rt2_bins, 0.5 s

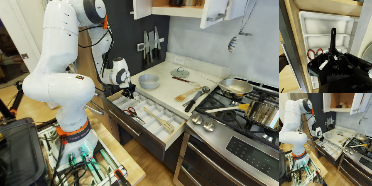R 462 211 -30, 22 0 -98, 97 6 22, 21. Camera -47 -517 627, 52 63 -58, 76 -65 -3

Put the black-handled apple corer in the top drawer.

0 128 128 101 129 128 129 253
